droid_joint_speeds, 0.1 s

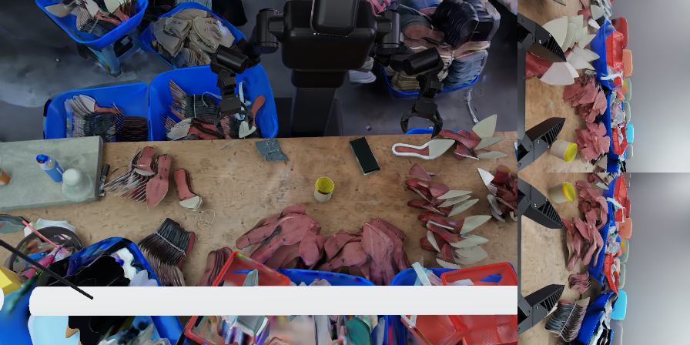R joints 23 -9 -48 -161 -26 62 38, 369 -338 276, 93 25 -26, 27 -96 4, 94. L joints 25 11 48 -159 29 61 -34, 373 337 260, 93 -25 -27, -26 -97 -1, 94. Camera 1235 -268 1668, -46 0 -89, 0 100 0

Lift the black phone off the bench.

[0.00, 0.00, 0.00, 0.00, 0.00, 0.00, 0.00, 0.00, -0.52, 0.19, -0.34, -0.37, 0.11, 1.46, 0.80, 0.00]
